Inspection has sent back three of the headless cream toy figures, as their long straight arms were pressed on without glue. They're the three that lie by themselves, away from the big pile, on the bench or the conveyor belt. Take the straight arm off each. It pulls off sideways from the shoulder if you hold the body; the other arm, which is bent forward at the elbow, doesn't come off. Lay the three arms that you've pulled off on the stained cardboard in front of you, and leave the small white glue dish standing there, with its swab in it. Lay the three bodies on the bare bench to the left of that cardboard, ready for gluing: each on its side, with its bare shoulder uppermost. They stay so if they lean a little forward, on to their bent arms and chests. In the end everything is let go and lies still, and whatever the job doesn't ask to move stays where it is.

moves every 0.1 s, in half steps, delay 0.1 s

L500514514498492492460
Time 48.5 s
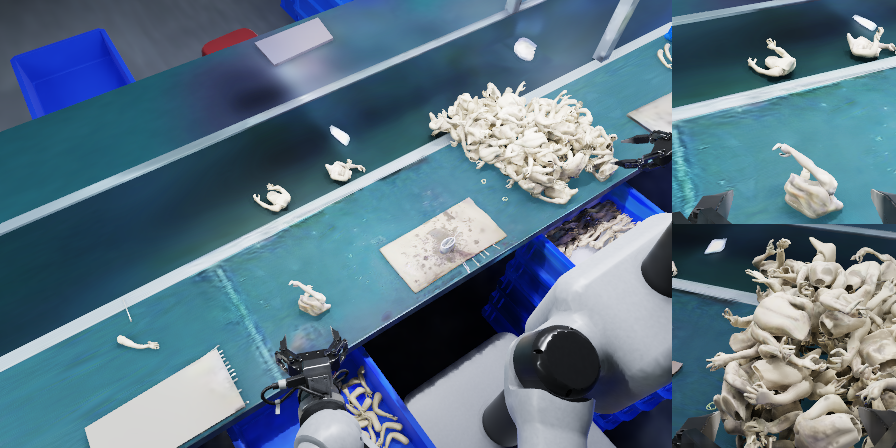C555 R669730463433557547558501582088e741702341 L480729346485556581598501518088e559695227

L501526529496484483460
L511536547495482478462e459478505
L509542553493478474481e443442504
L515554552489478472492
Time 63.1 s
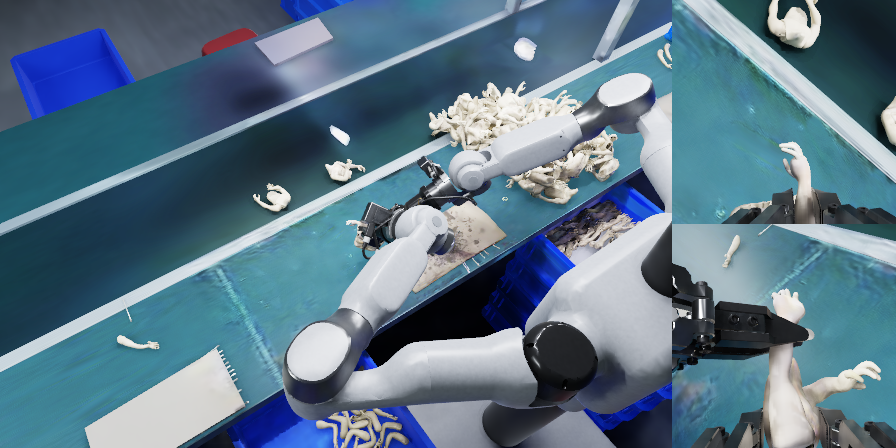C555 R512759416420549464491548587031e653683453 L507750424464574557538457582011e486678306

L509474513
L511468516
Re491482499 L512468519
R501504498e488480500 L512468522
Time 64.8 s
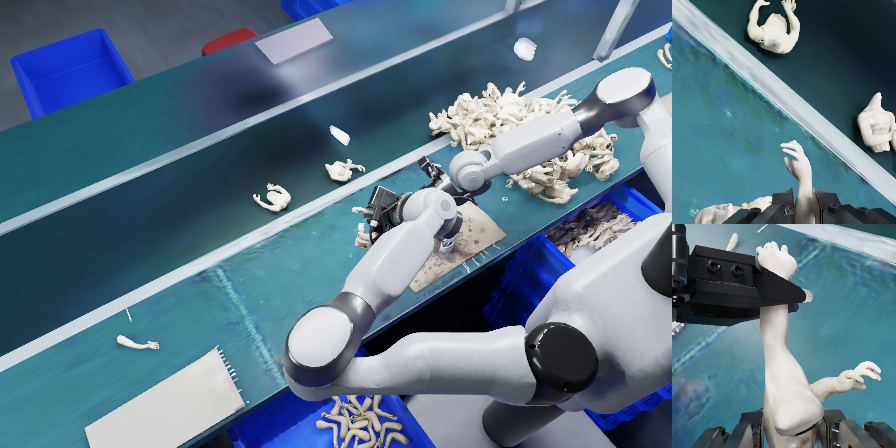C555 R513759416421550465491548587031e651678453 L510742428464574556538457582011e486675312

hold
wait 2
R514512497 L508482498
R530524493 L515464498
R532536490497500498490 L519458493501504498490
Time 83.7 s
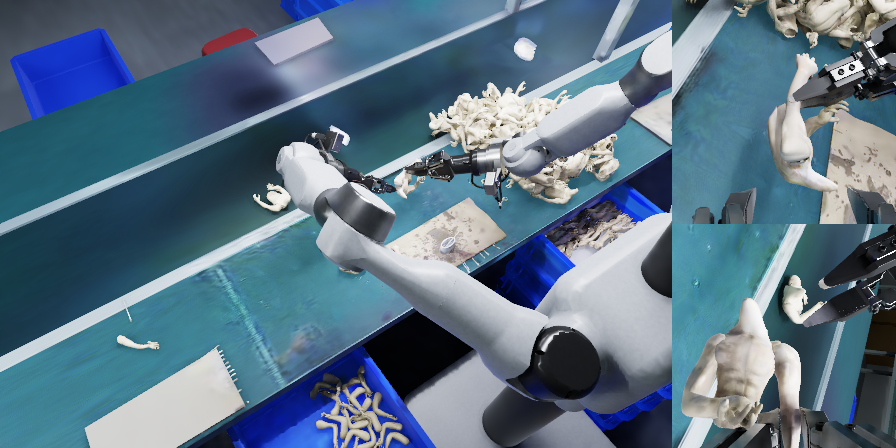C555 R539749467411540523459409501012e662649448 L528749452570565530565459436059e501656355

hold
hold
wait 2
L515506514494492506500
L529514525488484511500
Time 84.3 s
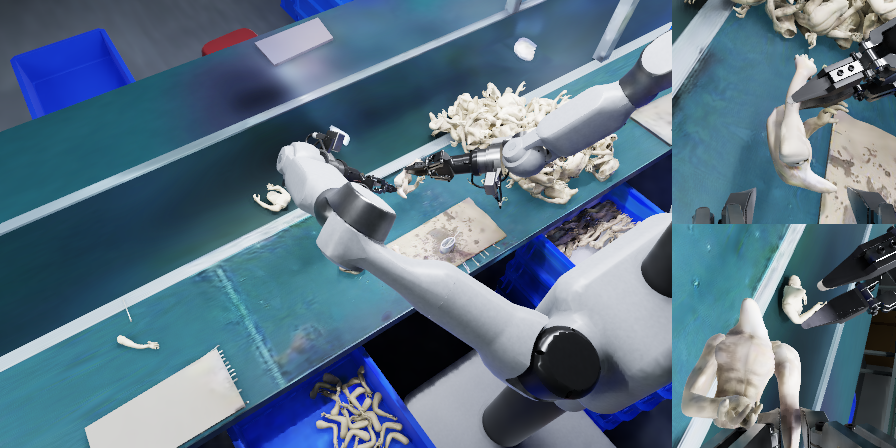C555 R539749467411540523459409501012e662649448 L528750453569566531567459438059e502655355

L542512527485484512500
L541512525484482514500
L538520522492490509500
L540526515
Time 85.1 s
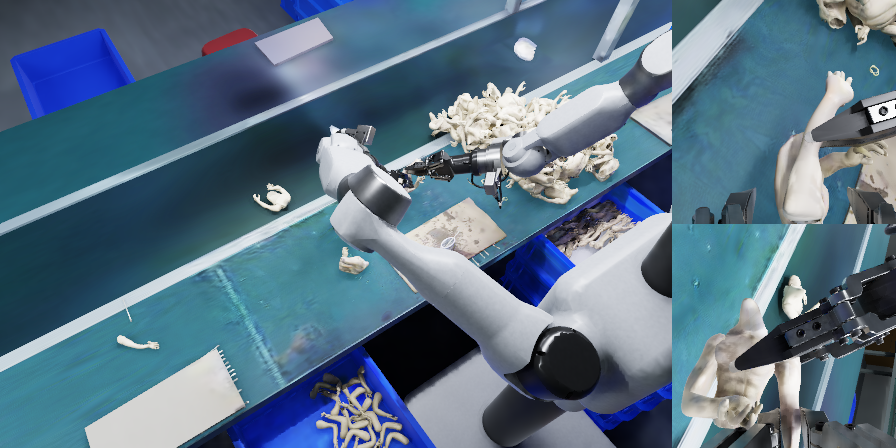C555 R539749467411540523459409501012e662649448 L540759461558575532578461451059e507653362

L503504502501500498460
L502502501500500500460
L500500500500500500460
L500498500500500500469
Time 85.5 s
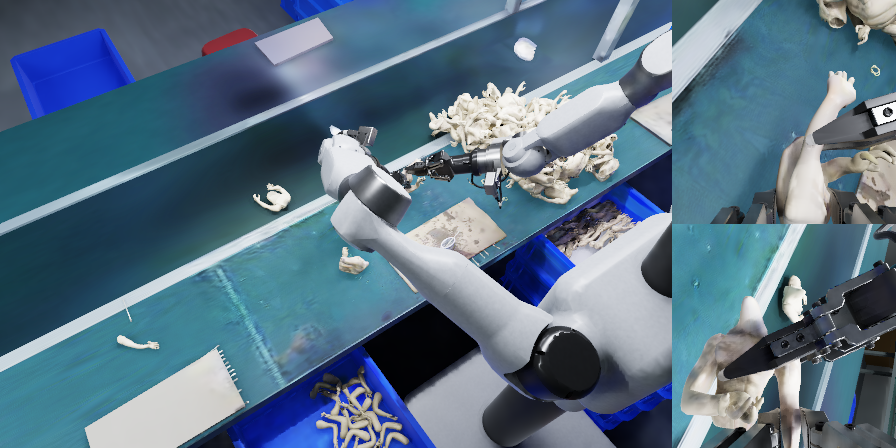C555 R539749467411540523459409501012e662649448 L541760461558575532578461450031e507654362

L500498500498500499470
L500498500498500499470
R496492502
R493484503
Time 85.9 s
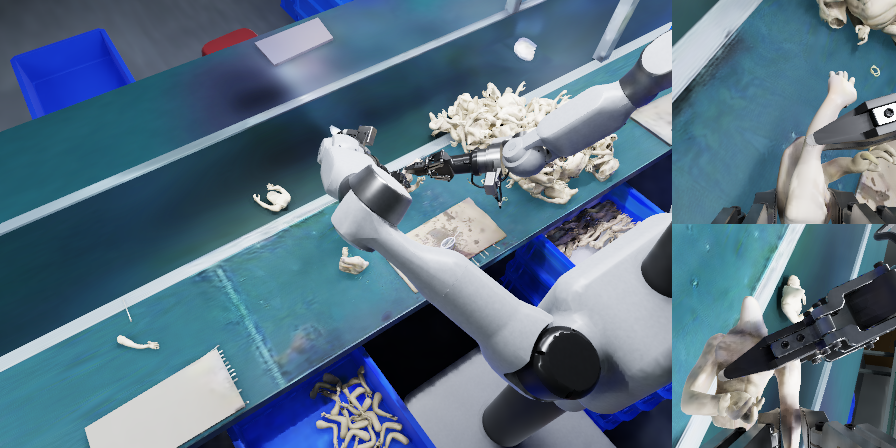C555 R539749467411540523459409500012e662648448 L541760462558575531577460451031e507654363

R489474507
R486468508
R484466507
R481464507 L499504497
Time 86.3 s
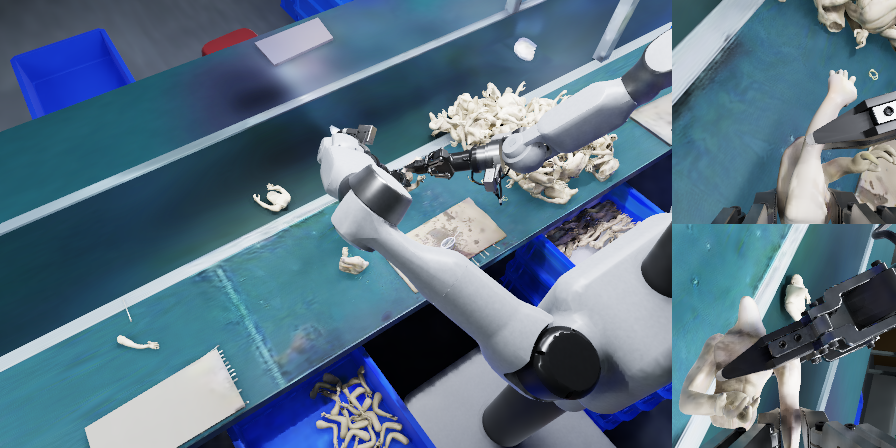C555 R538748467412542522457410501012e663646447 L541759462559574532577460450030e507654363

R481464507 L500506496
R484470507 L500506496
R495488504
R495490504
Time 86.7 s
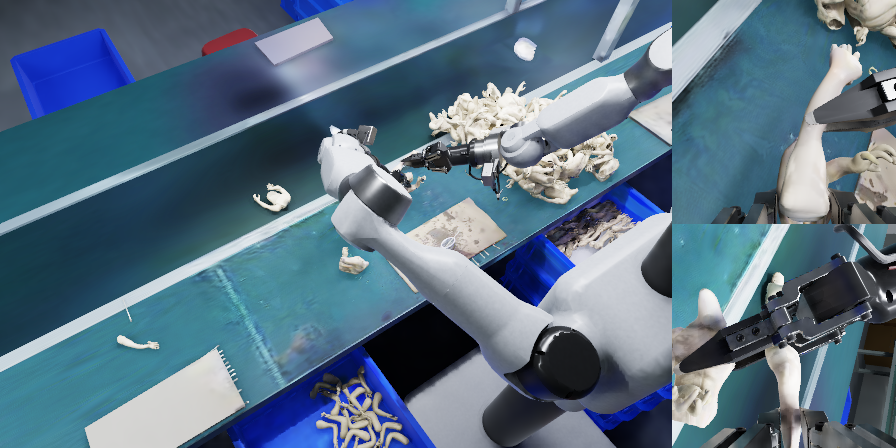C555 R536742468411540523459409500012e663645446 L541759462559575531577460451030e507654363

R493488503
R493488503
R494490501
R496494502
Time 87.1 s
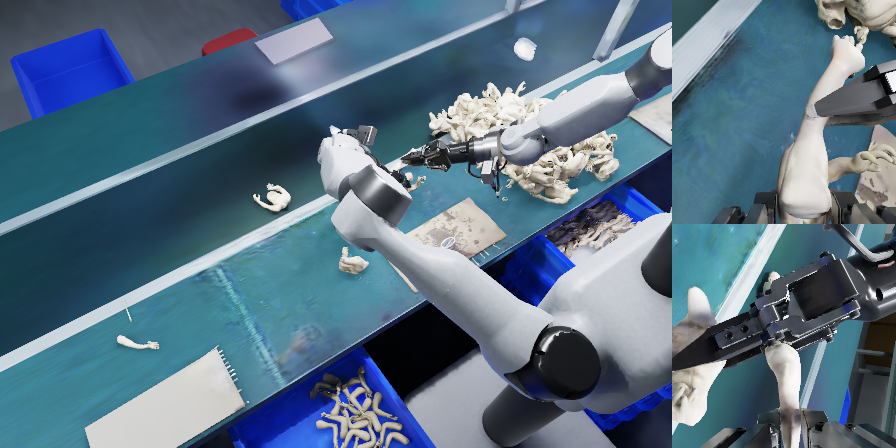C555 R535741469411540523459409500012e663644446 L541759462559575531577460451030e507654363

R497496501
R497496501
R497496501
R499496502
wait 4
R506482501 L493506481
R513464501 L486510463
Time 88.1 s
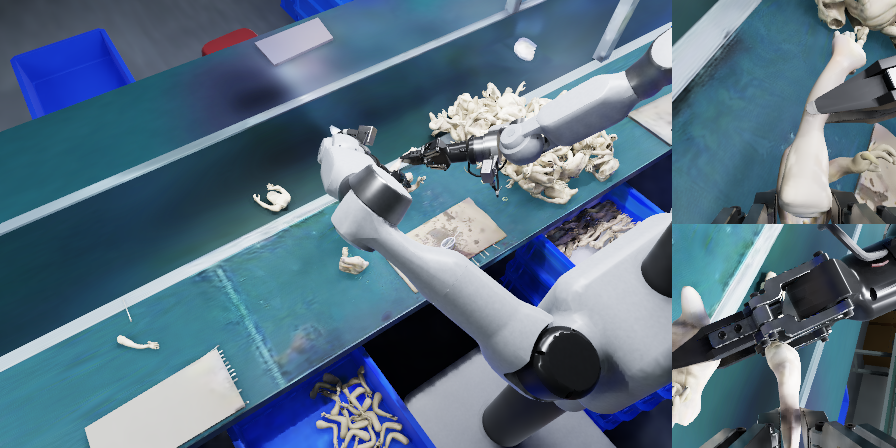C555 R535739469411540523459409501012e664643446 L541760461559575531577460451030e507653362

R521462497496502500490 L472502447505498503490
R529472492492504497490 L466490441508498505490
R520486491 L481488462
R517506487489502498490 L479474473507500507490
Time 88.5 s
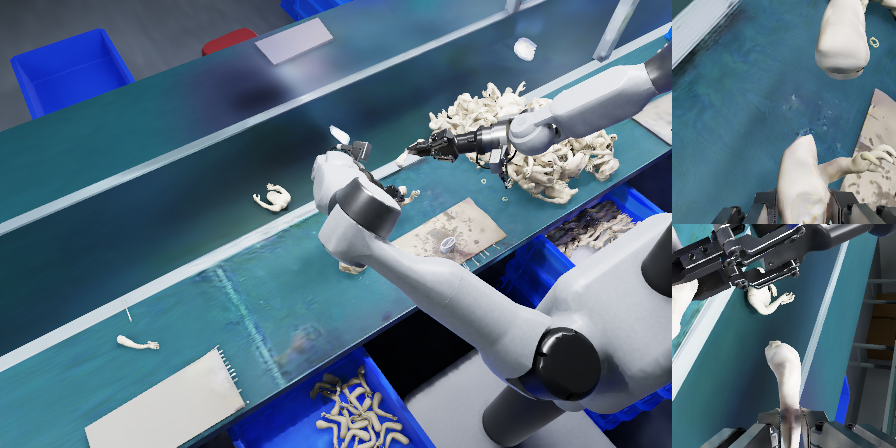C555 R539732469412541523459409504012e670639443 L536761451556575534579463450030e502650352

R524524484483506497490 L467458470515500514490
R528526485483508494490 L457448464519500514490
R529532480483508494490 L460450463519500514490
R529534480480508494490 L458454462518498516490
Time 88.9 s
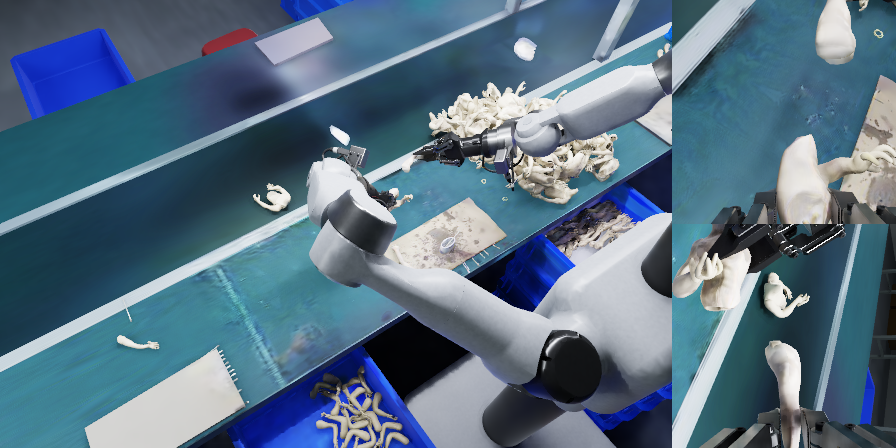C555 R543736467414546523457411516012e673639443 L528754444549577541582476447030e499643340

R532540480478508493490 L458454462518500516490e483482402
R518524486488504497490 L477468476511500509490e488496436
R521530485486506496490 L476472478514498508490
R529540480478508493490 L462472467520500517490
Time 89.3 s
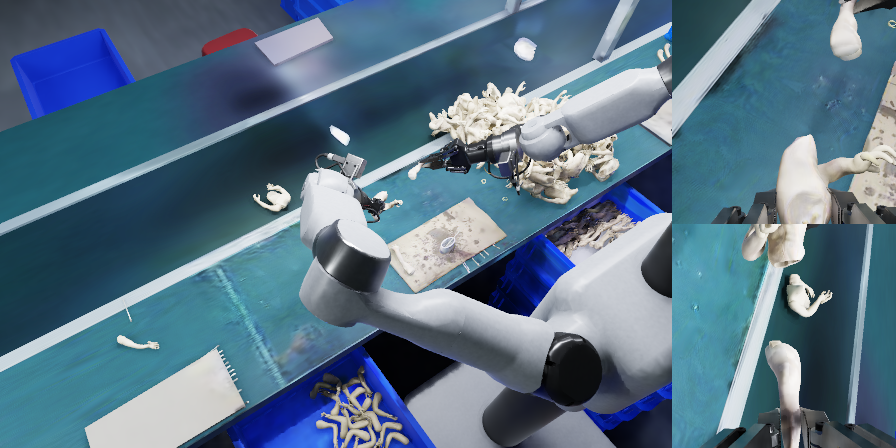C555 R548741464417551521456415529012e676641443 L520748437541577549584491446030e497640324

R531542477478508493490 L454474460520498517490
R530540479478510493490 L457484459521500515490
R534546476476510492490 L454494457522500518490
R530540479480508494490 L459500460517498515490
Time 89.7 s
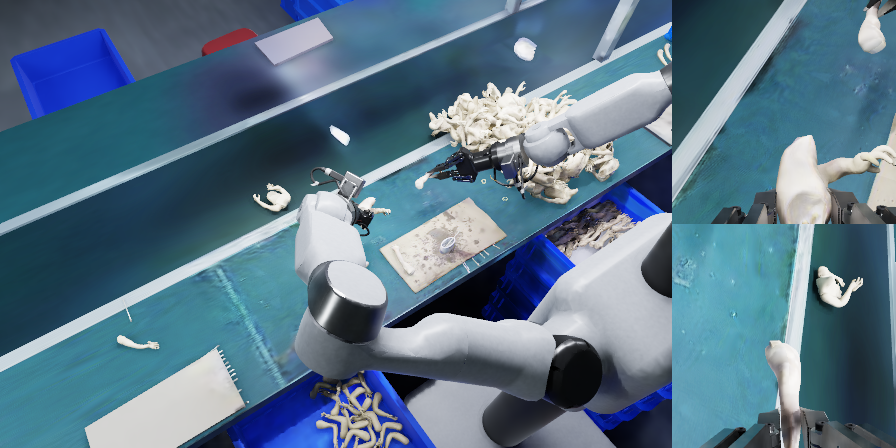C555 R554749461420558518455423545012e679643443 L510745429530574561584511446030e495641308

R530540479480508494490 L464508463518498513490e494538423
R531542477478508493490 L457518464521498515490e492552419
R532542480478508493490 L459526460519498514490
R531538481480510494490 L461530464518500513490
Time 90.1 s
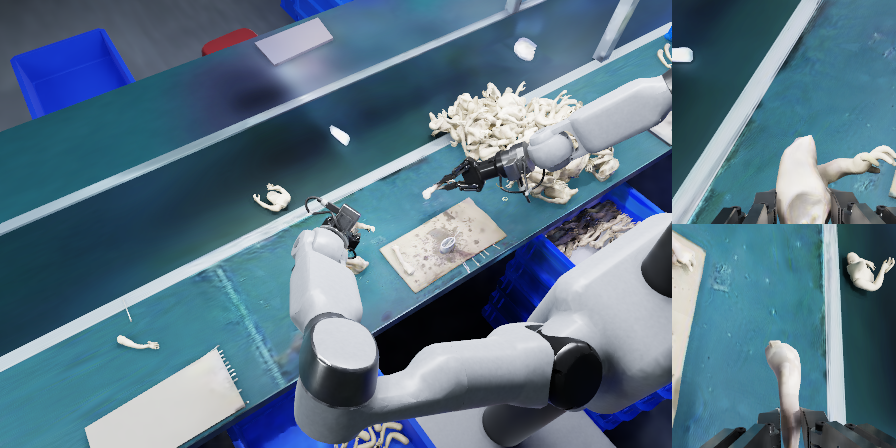C555 R560756457424563514455433559012e682646444 L501749421520568570581528449030e494648292

R531538481480510494490 L460534466518500513490
R531540477478508493490 L457542464518498513490
R521528485486506496490 L474526477512498507490
R518526490488506497490 L477532476509498508490e502538471
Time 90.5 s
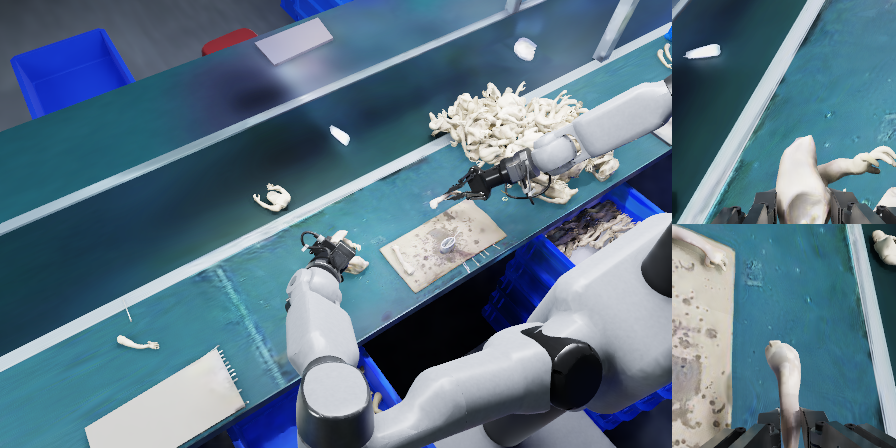C555 R565763454427568509457444570012e684648444 L493756414513561578578542453030e494657282

R523532486483508494490 L467538474515498514490
R528538485481508493490 L460554466514496511490
R520526491488504497490 L474538474508498505490
R520528491489506498490 L473540476507498507490
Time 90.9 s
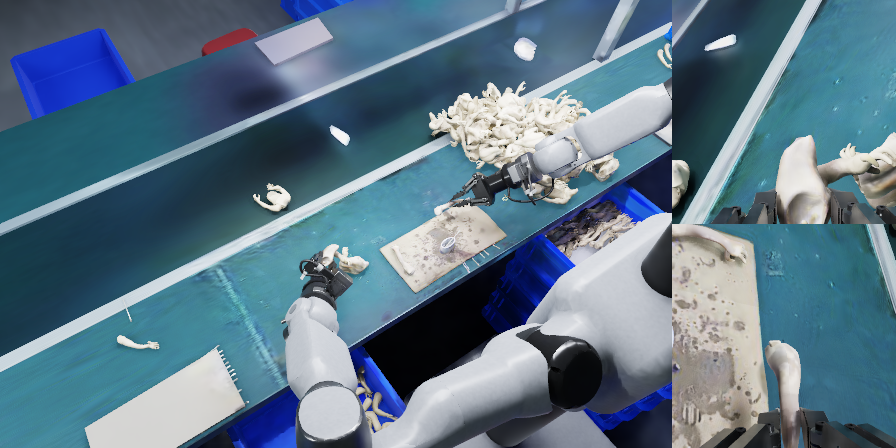C555 R569769451429571505459453578012e685651445 L487764409508555583574553458030e494664278

R522534490486508496490 L467546477513500513490
R522534488486506496490 L470552472508498510490
R513530494492502497490 L483544482
R509532496 L492534495503500502490
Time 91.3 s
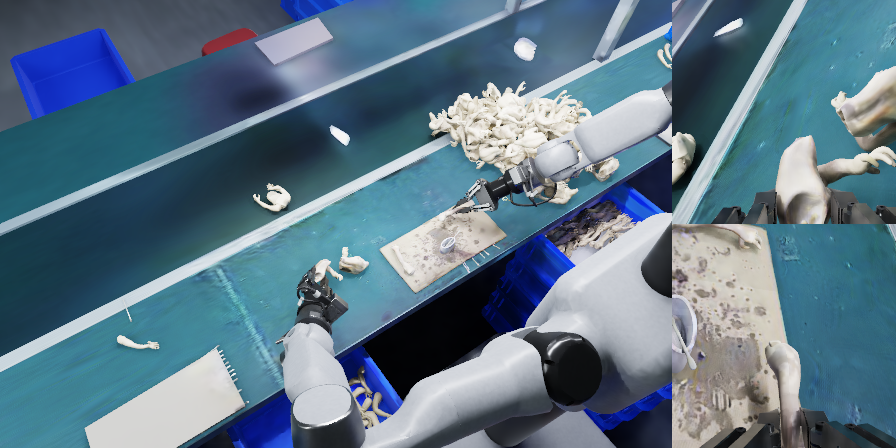C555 R572774449431572502462461584012e686654446 L482772404503549587571560463030e493667281

R506532499 L496528500
R503528499 L497528498
R503516499499502497516 L499512502500500500516
R501506498498502499516 L499502502500500500516
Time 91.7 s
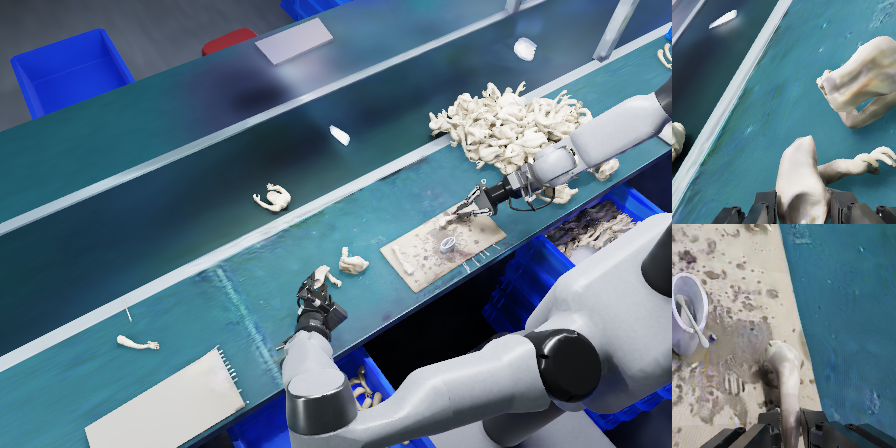C555 R573780449431573501462462584013e684656447 L481778404503548588570561464031e491667286

R499500497500500500513 L499500502500500500513
hold
L498498503
L496496502
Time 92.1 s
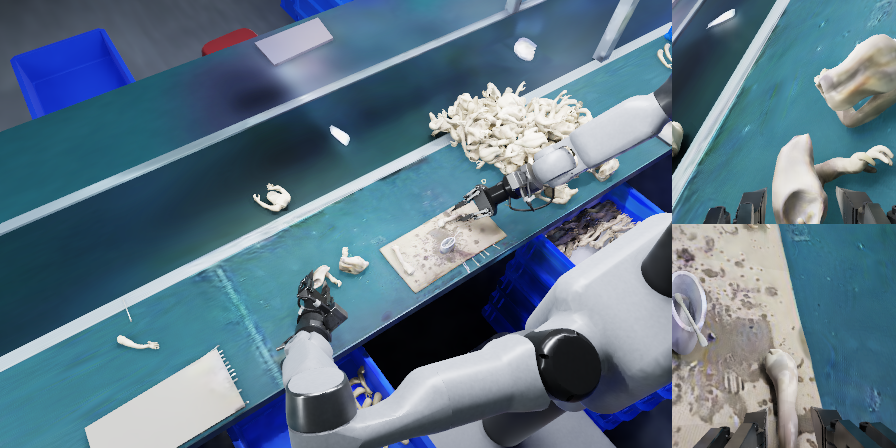C555 R573780449431573502462462584027e684656447 L481778404503548587570561463045e491667286

hold
R518482497 L498482480
R536460499 L496466457
R549444500 L495458445e597630304
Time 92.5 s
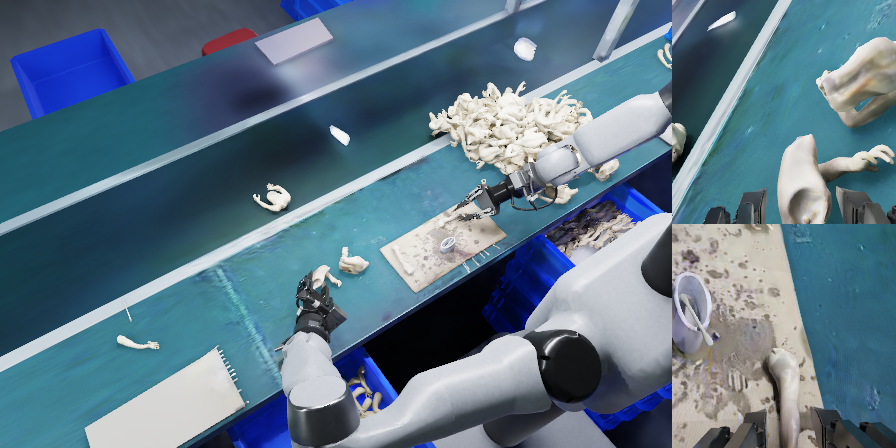C555 R576777449431573501462462584027e687655445 L481776401504549587569561462045e494670280

R530464497 L498464466e590632344
R530460497 L490444468508494498500e599616387
R525474497 L492458479
R508488503 L489480491
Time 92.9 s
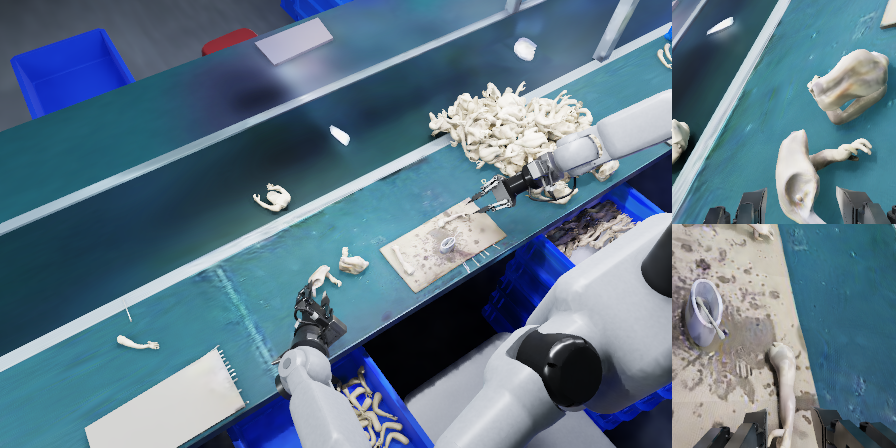C555 R583769449431573501462462584027e698651440 L481770392504549587570561462045e509690253

L500496500
hold
hold
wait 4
L492492516496506510487
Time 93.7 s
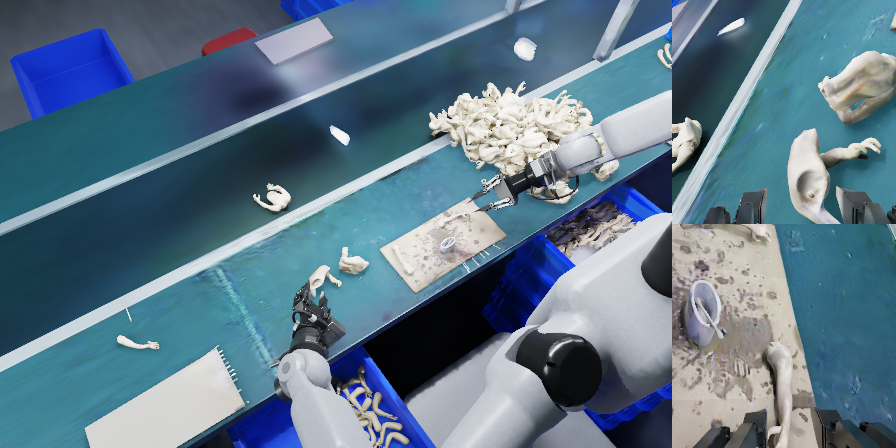C555 R583768449431573502462462584027e700650439 L480769391503548587570561464045e511691251

L483482532493510519487
L472470549492514528491
L468468555489518533500
L467468557488518535500
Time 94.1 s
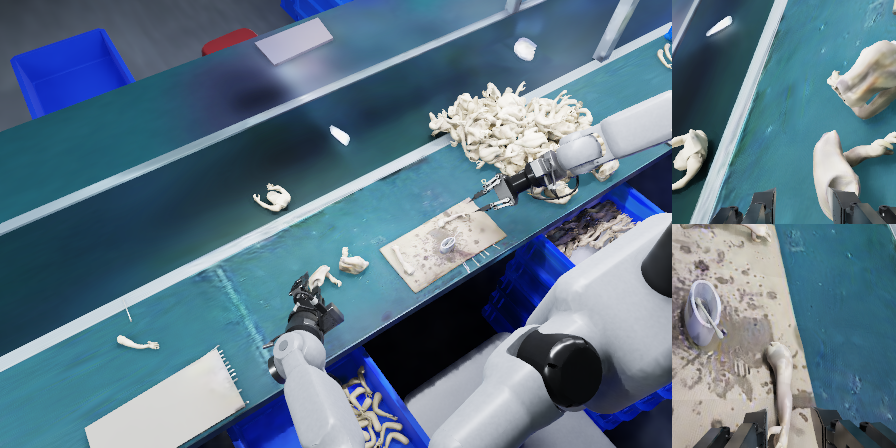C555 R583768449431573502462462584027e700650439 L477765398503554584557568454033e505685258

L467470557489518533500
L469476554489518533500
L467480553488518535500
L467484553487518532500
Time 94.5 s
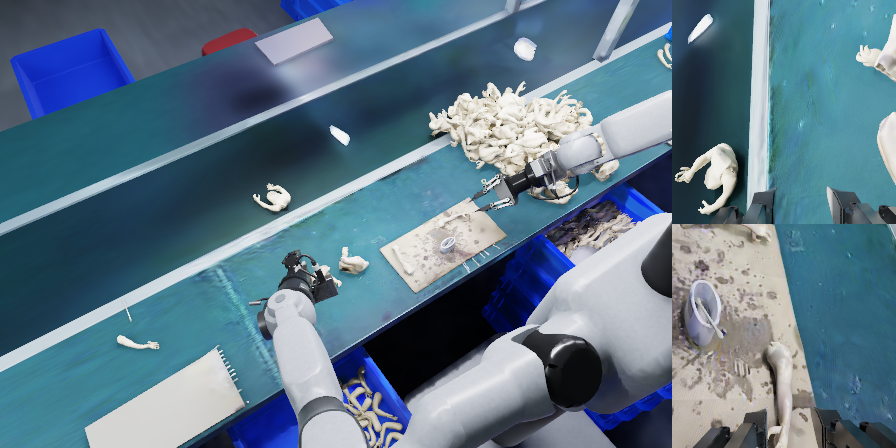C555 R583768449431573502462462584027e700650439 L471760409499561579532575442033e495669274

L467482557489518533500
L465488556488516535500
L468492555489516533500
L469494556489518533500
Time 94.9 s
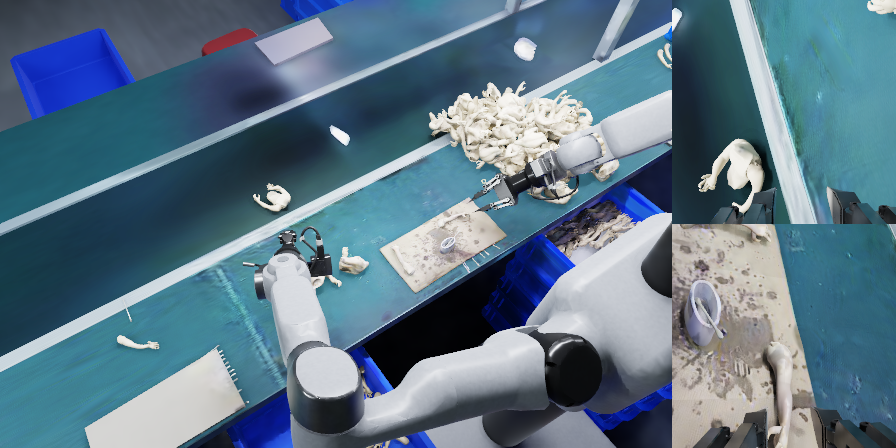C555 R583768449431573502462462584027e700650439 L464757420493567574506574433033e491658291

L465500556489518533500
L467504557489518533500
L465508556487516532500
L468512558487516532500e501496578
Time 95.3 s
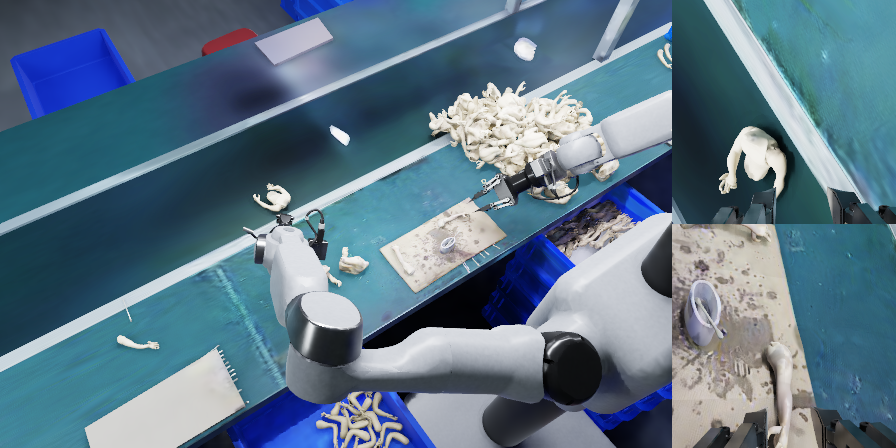C555 R583768449431573502462462584027e700650439 L458758431486571569480566428033e491652308

L468514558489518533500e503502578
L469520556489518533500
L467522557489516533500
L468528555489516533500
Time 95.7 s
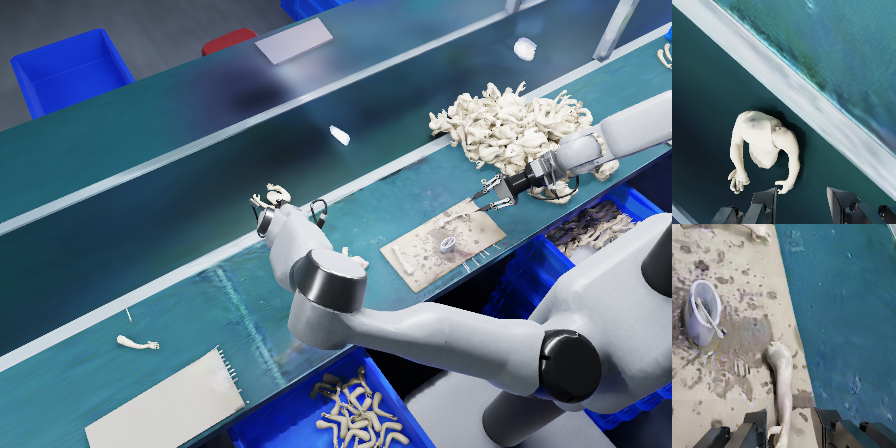C555 R583768449431573502462462584027e700650439 L451761443477572565456552427033e492652325

L468530551487516532500
L480520532493510519500
L480516528495508516500
L479518527493508519500
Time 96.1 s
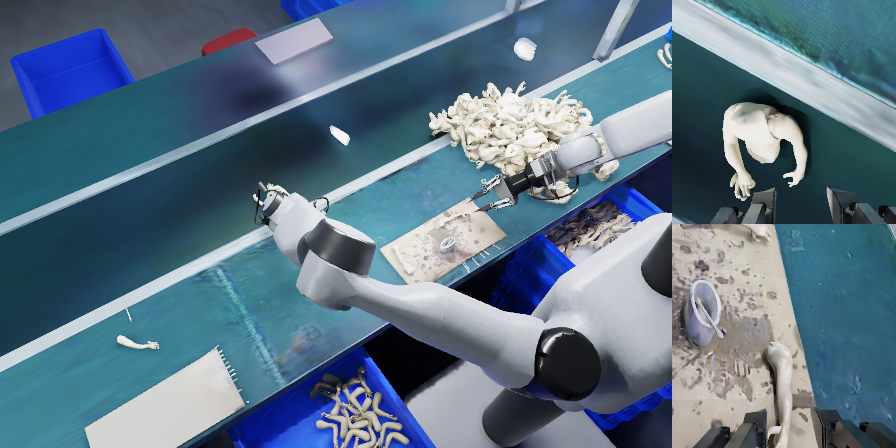C555 R583768449431573502462462584027e700650439 L446766451470572563441537429033e494654339

L485516531494510517500
L485514524494508513500
L485512517495504511500
L490510515496504510500
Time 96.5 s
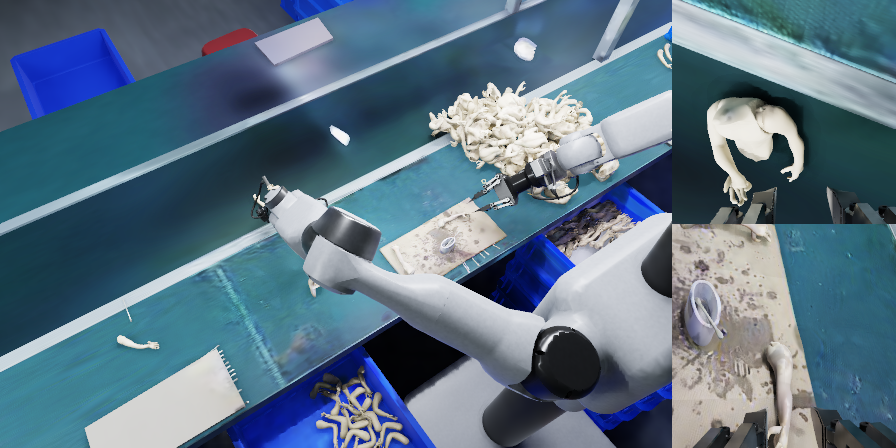C555 R583768449431573502462462584027e700650439 L443769456465571562433527431033e496657346

L493508512497504508500
L492504509499504506500
L495504511497504505500
L495504511497502505500
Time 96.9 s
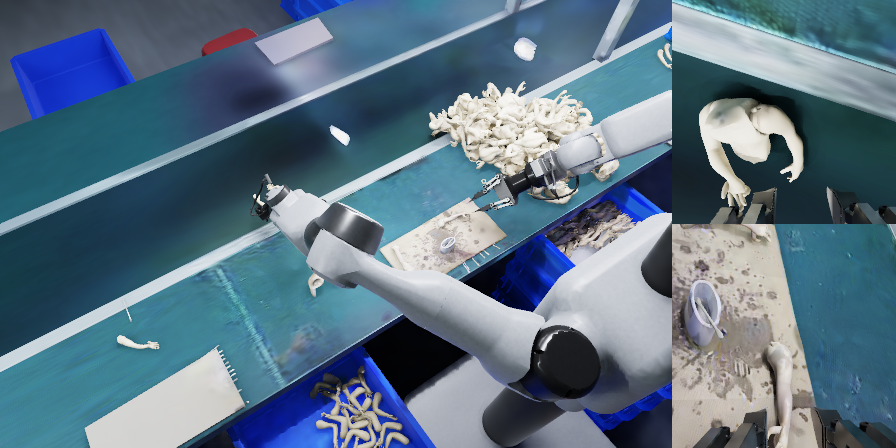C555 R583768449431573502462462584027e700650439 L442771459464570561430523432033e497659349

L496504510500502504500
L495504508500502504500
L497504505
L500500504
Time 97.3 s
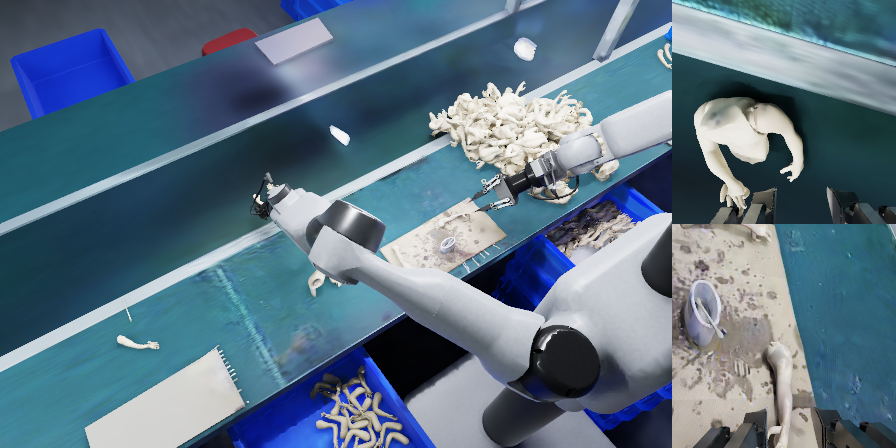C555 R583768449431573502462462584027e700650439 L441772460462570561429520433033e498660352

hold
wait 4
L493522515497498501500
L489542526496496502500
L492546528496496502500
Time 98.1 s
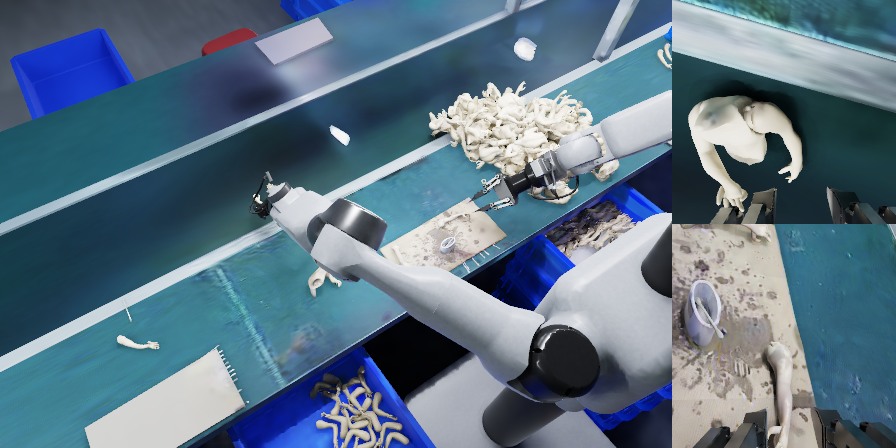C555 R583768449431573502462462584027e700650439 L440775462461570560429518432033e499663354

L496528518
L492516516
L489516517
L492518516
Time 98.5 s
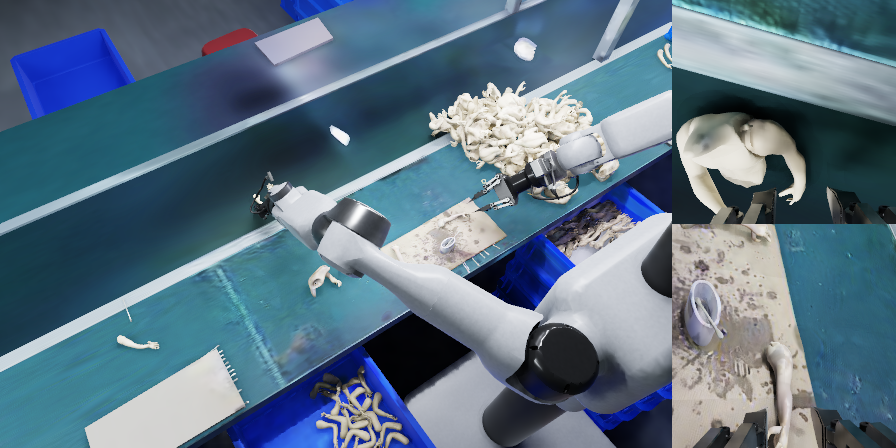C555 R583768449431573502462462584027e700650439 L438781466459570558429517431033e501670360

L494512513
L494508510
L496508510
L497508508
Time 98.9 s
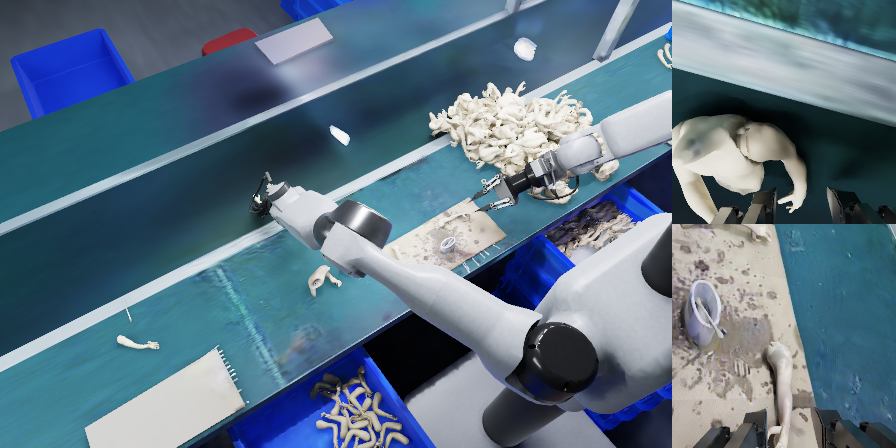C555 R583768449431573502462462584027e700650439 L436783468459570558429516431033e502674362

L499508509
L497504508
L500506507
L500506507
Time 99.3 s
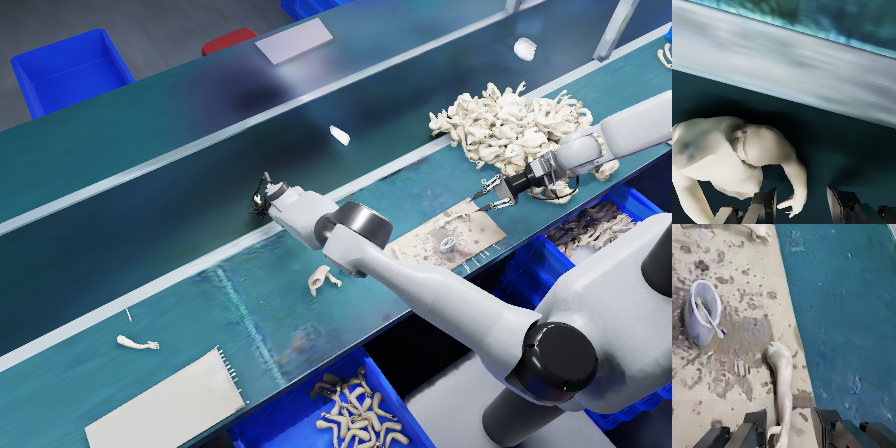C555 R583768449431573502462462584027e700650439 L435785469459570558429516431033e503676363

L501504506
L502504504
L503504502
L504504500
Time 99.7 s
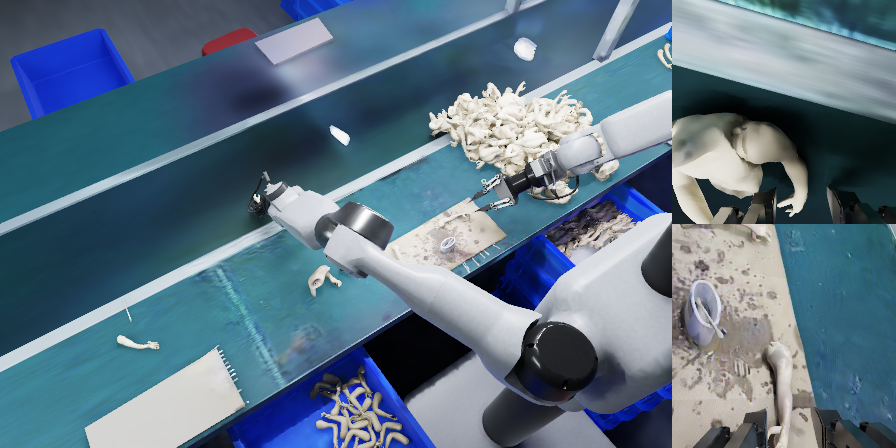C555 R583768449431573502462462584027e700650439 L435785470459570559430516431032e503678364

L506504499
L506502499
L504502500
L504502500
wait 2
L501502498500500500468
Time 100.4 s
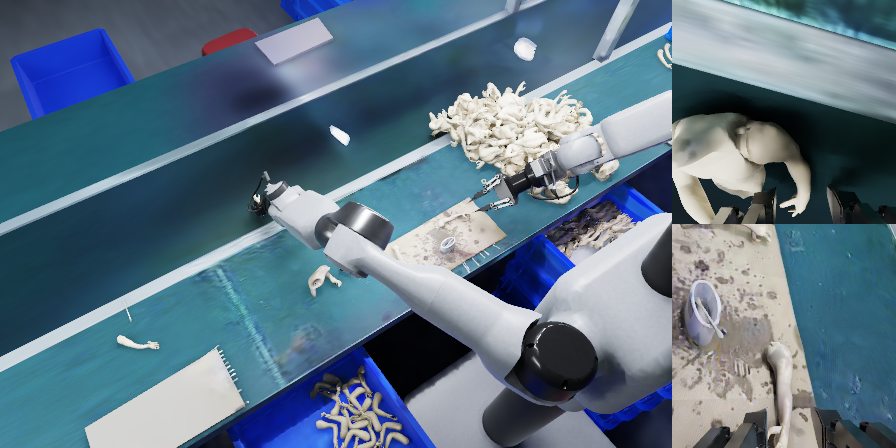C555 R583768449431573502462462584027e700650439 L435785470459570559430517431032e503678364

L501502498500500500468
L500500500500500500480
L496496500500498500489
L496496500502498501489
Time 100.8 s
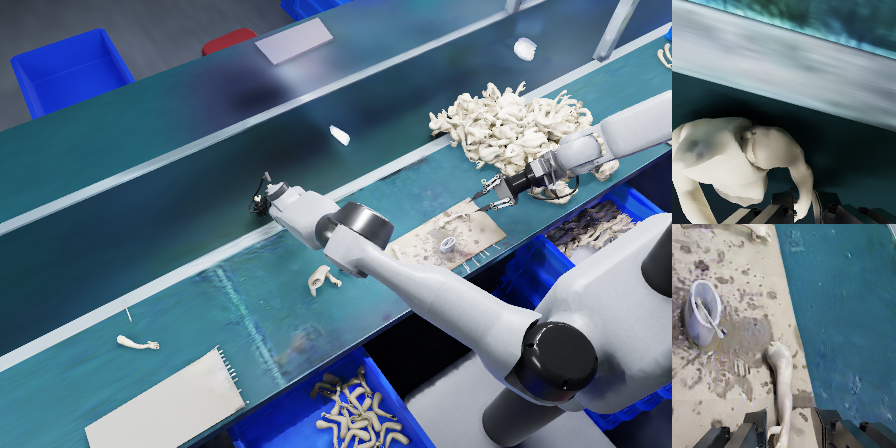C555 R583768449431573502462462584027e700650439 L436786470460570559430517431012e503678364

L497498501502500501489
L497480501
L497462501
L496434502
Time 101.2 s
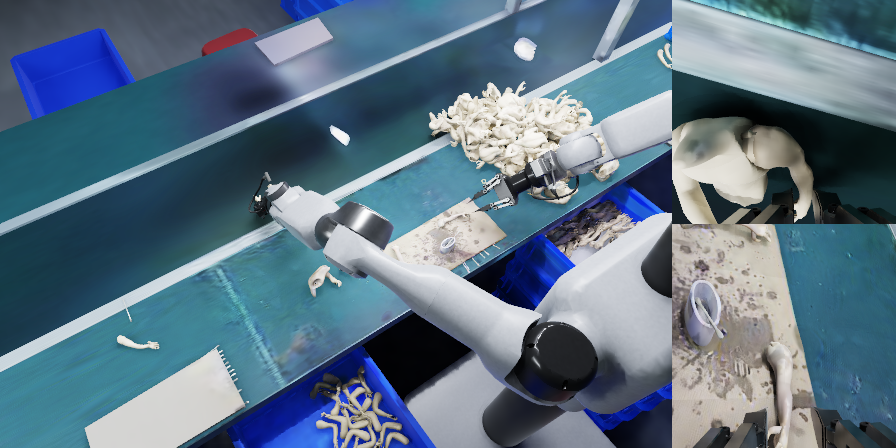C555 R583768449431573502462462584027e700650439 L436784470460570559430518431012e503676363

L496420502
L496446502
L497480501
L500502496
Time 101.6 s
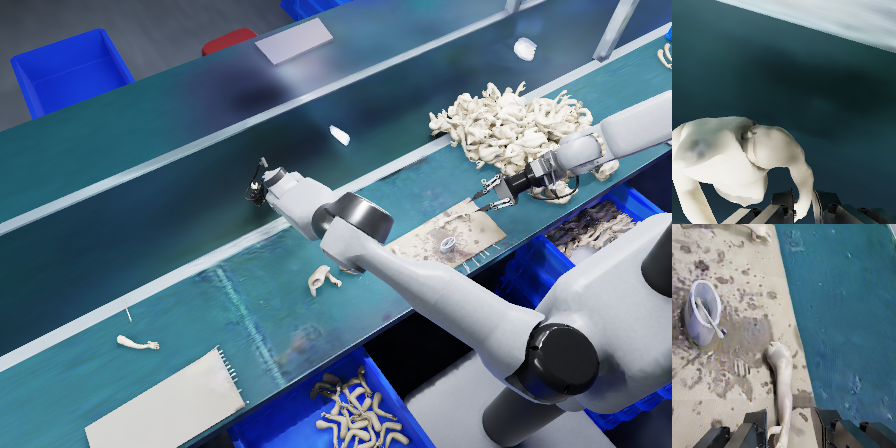C555 R583768449431573502462462584027e700650439 L436772471460570559430518431012e502668361

L498500496
L497500498
L497498498
hold
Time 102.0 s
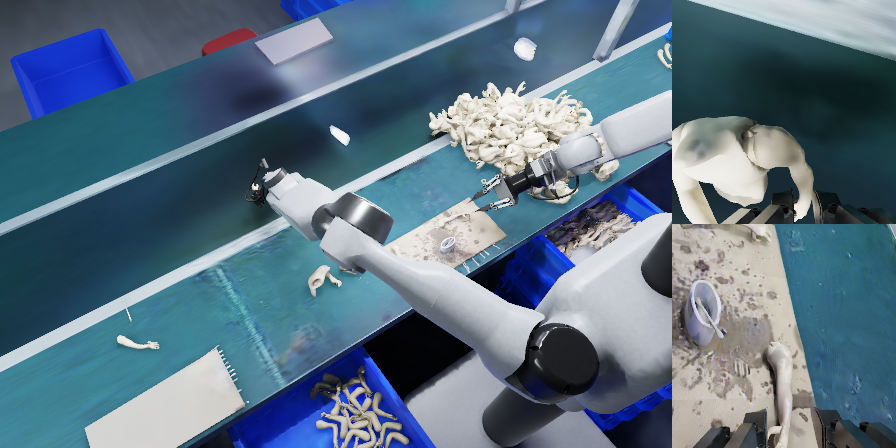C555 R583768449431573502462462584027e700650439 L436773470460570559430518431012e502668361

hold
hold
hold
hold
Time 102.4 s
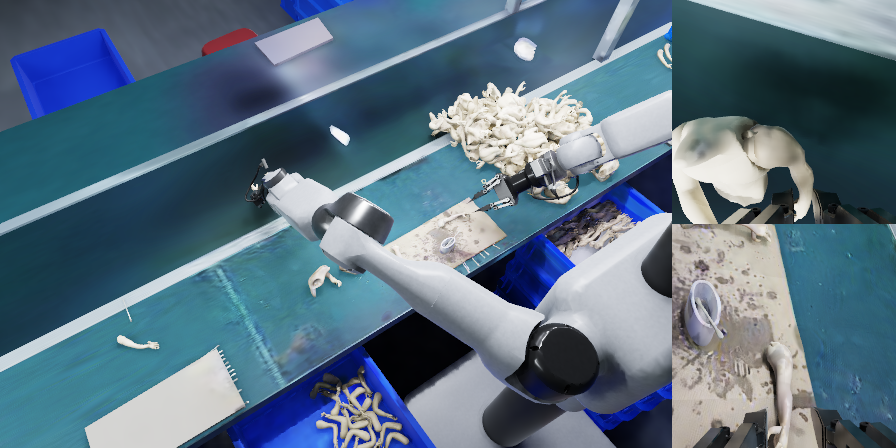C555 R583768449431573502462462584027e699650439 L436773470460570559430518431012e502667360

hold
R492492502496498500527 L518492497501508510490
R483484504493498500527 L538484496503514518490
R478476512494498501518 L565482491503520521490
R479478511493498500500 L573480489503524525490
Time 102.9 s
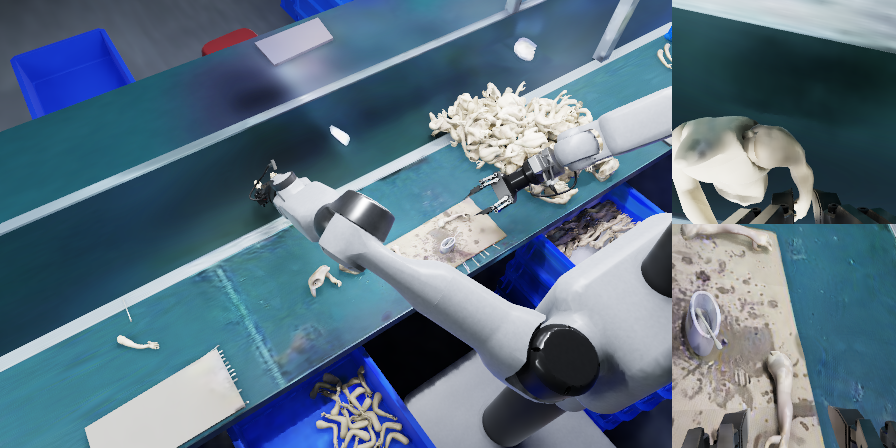C555 R582766448432573498461466585052e698650439 L440769470457564563424511436012e502663359

R486486510 L550490489500516514490
R486486510496498500500 L550492489500516514490
R484482507494498499500 L556476493506520525490
R484484511 L549490490502514515490
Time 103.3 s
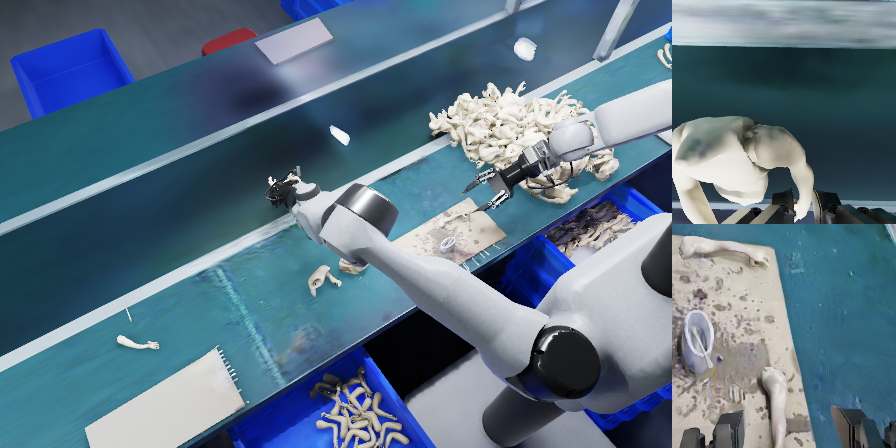C555 R579763449432573493459471586054e696648439 L450765468456555571415500447012e503656358

R483482508494498499500 L553492491500516514490
R479478508489498498500 L558476494505522527490
R480480513 L548490495501516517490
R482484510493498500500 L549494490500514514490e500490496
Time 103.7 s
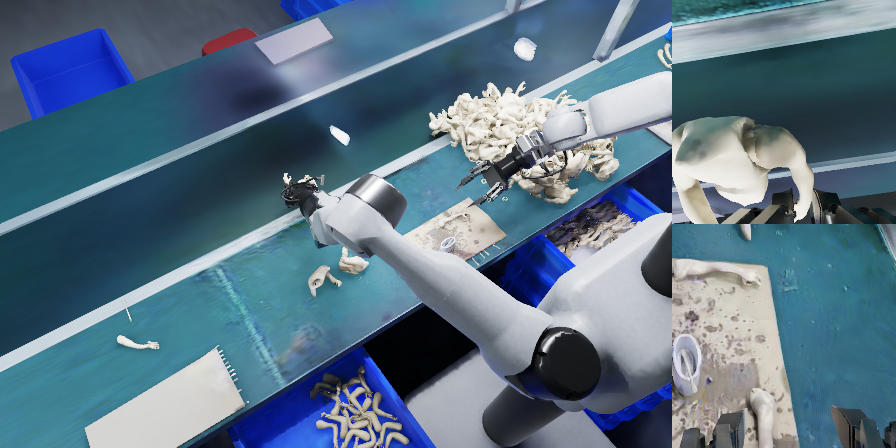C555 R575759450433573489458475587054e693646440 L460761467458547578410488458012e505651358

R479478508488498500500 L556474493506520525490e501488494
R482480514 L547488492503514514490
R482482510494498499500 L549492490500514514490
R477478507489496498500 L558476494505522527490e506490501
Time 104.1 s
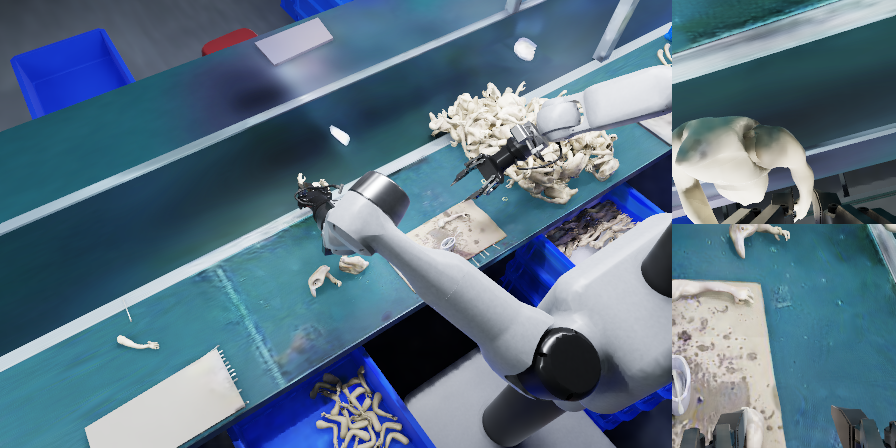C555 R572756451433573483457481588054e690646441 L469757465461539583408477468012e506649358

R477480514 L548490495501516517490e491500487
R481484512494500501500 L542490489501512513490
R478478505489498498500 L561478493504520524490
R482482510494498499500 L546490494501516517490e496500495
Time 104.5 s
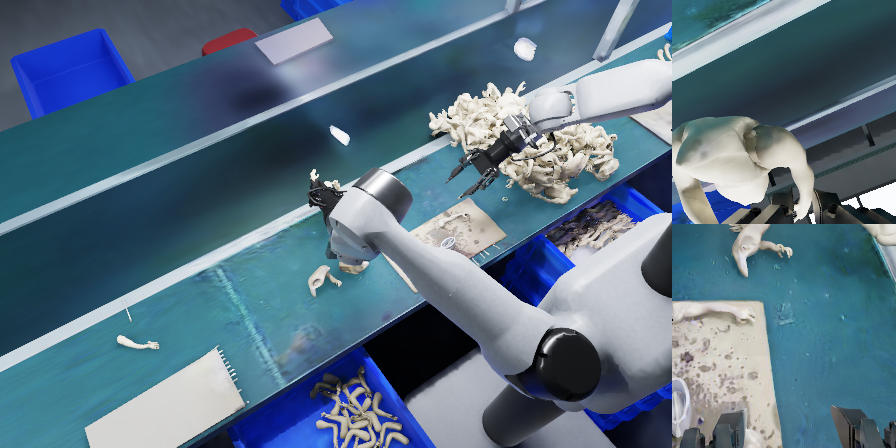C555 R568752452434572477455487588054e686645442 L479752464467530589410462479012e507648358

R480482513494498499500 L543490492502514515490e490502489
R479480508489498498500 L553476491507518523490
R479480511 L549492493502516515490
R481482512494500501500 L543490492501514517490e493500489
